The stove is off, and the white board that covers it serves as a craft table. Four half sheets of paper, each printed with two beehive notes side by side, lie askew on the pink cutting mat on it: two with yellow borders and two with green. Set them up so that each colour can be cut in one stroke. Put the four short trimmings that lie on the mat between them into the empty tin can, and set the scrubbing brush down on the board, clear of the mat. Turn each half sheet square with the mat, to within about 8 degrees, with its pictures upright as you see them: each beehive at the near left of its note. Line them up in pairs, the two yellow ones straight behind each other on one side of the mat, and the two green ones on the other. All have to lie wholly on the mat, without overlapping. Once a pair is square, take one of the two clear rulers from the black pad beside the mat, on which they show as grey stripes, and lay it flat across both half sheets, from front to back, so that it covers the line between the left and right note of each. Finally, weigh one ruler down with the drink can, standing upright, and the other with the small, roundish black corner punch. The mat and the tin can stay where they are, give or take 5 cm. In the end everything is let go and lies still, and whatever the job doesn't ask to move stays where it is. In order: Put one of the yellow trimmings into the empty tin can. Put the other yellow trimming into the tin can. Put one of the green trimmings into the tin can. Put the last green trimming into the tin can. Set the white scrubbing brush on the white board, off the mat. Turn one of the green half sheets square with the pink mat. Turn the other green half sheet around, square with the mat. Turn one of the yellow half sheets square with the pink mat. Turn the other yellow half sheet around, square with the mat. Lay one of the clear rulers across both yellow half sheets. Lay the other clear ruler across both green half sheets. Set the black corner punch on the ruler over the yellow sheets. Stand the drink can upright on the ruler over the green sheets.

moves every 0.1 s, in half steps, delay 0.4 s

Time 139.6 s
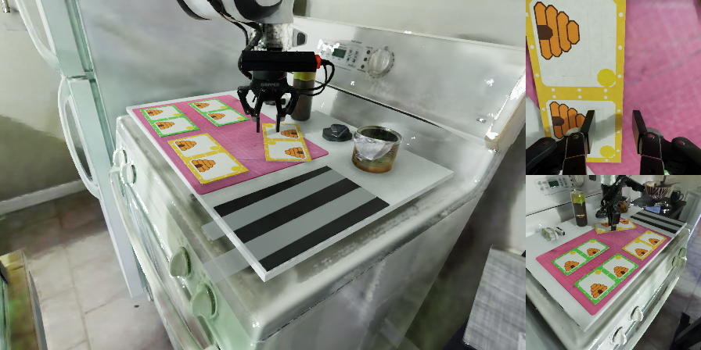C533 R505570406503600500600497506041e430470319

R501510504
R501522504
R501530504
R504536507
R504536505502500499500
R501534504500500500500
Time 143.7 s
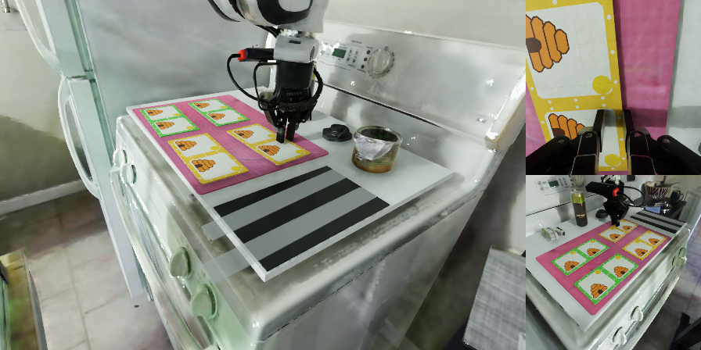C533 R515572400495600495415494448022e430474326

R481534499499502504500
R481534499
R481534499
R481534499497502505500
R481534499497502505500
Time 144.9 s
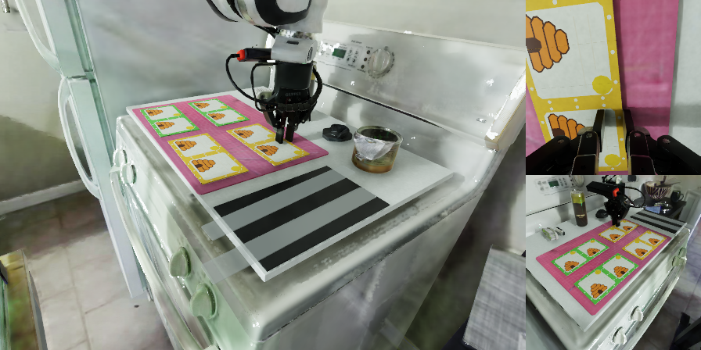C533 R514572400496600496414494450022e430474326

R480528516
R480528516
R480528516
R480528516
R480528516
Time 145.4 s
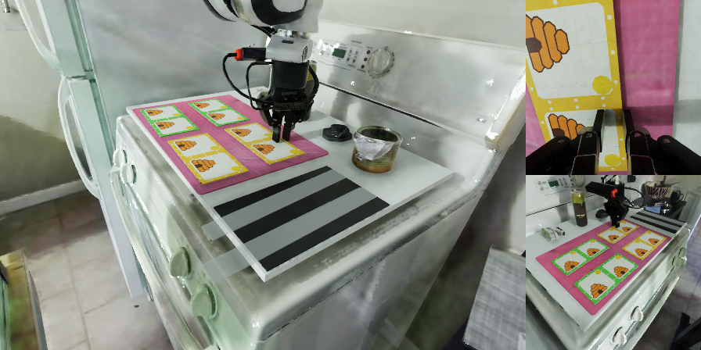C533 R513572401496600496412494452022e429473325

R486520508502502501500
R492510502504500499500
R496500499
R499490498
R500474500
R499460502
R495456462504456499537
R495458416502414499537
R493470375502382499534
R493482352502368499525
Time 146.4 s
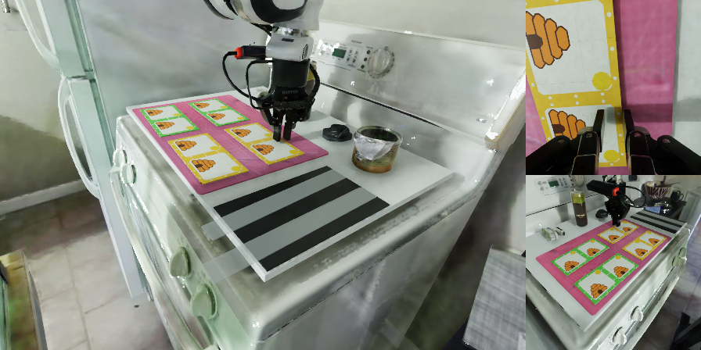C533 R514570400497600497412496453022e428471323

R492492348504360499517
R490498355506362498508
R488500399505396496500
R488504401505394496500
R490504401505388496500
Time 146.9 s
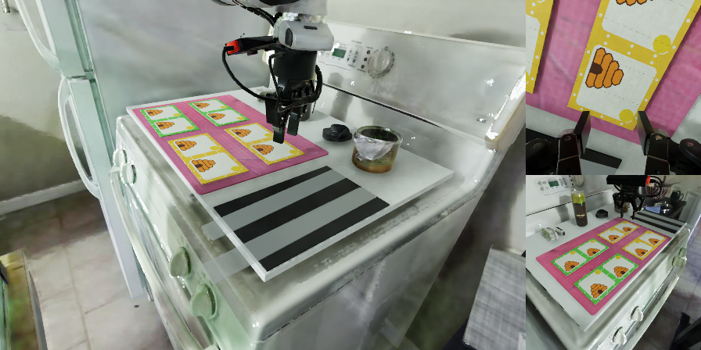C533 R514564380498600496459496409059e424465313

R496506420505408496500
R500520413506408498500
R503534408505404496500
R504532432503426497500
R505522459503456495500
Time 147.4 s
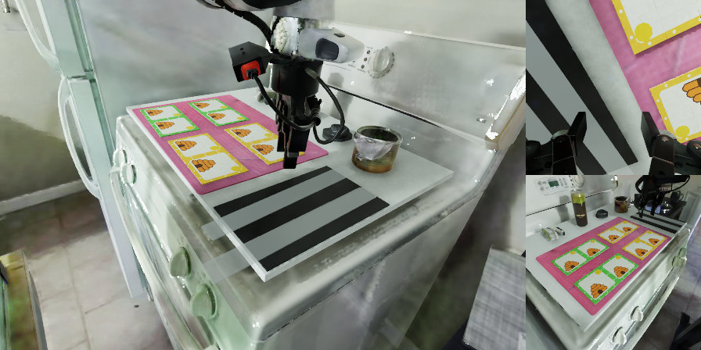C533 R512565359499600498526498403059e418459301

R506508486501478496500
R509500502501486496500
R511496503501490496500
R511498503501494496500
R509498504
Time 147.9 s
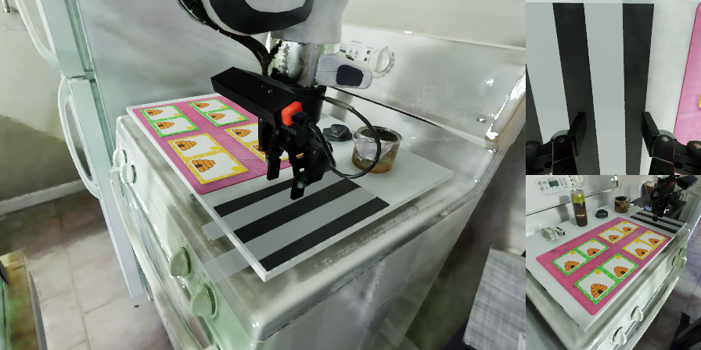C533 R511570347498600500560501420059e416458296

R507500502
R504500501
hold
hold
hold
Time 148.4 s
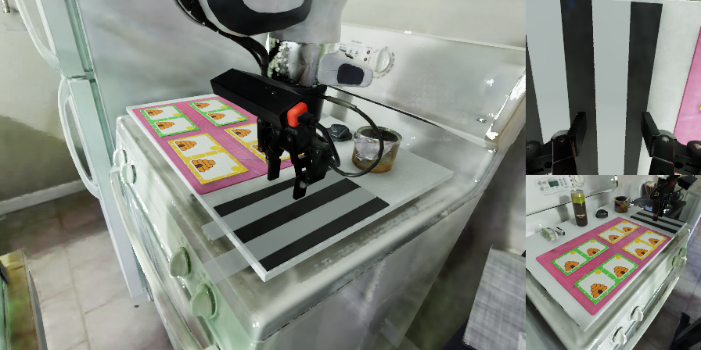C533 R512569347500600500563500422059e415457296

R501512502
R502522501
R502528501
R502534501
R505532503
R505530503
R505522503
R503516503
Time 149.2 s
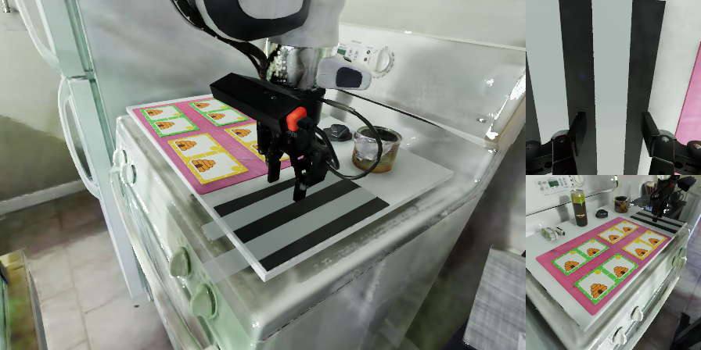C533 R512571347501600500563500422059e416458296

R503510503
R503510503
R503510503501500502460
R503508503501500502460
R502510501501500502460
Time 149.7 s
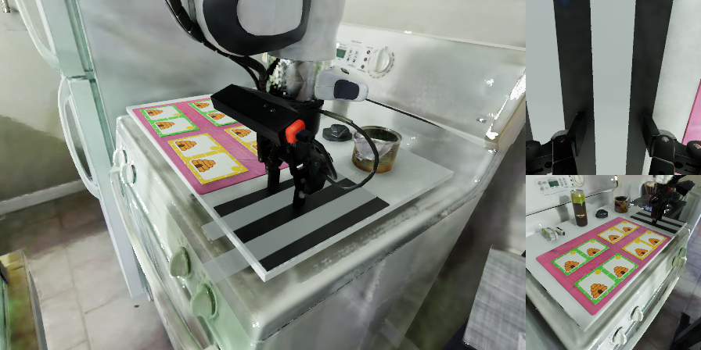C533 R512574347501600500563499422059e417458297

R503514497501502502460
R503516495499502502461
R503516495499502502465
R503516495499502502466
R503516495499502502466
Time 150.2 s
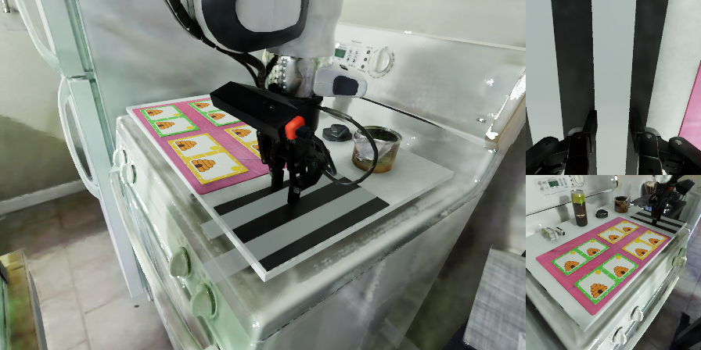C533 R512573348501600500564499423034e416458297

R503516495
R503516495
R489476505
R476436517
R446424559499506502490
R418416598499508502490
R399436633498510501490
R395458649496512501490
R405482654496512501490
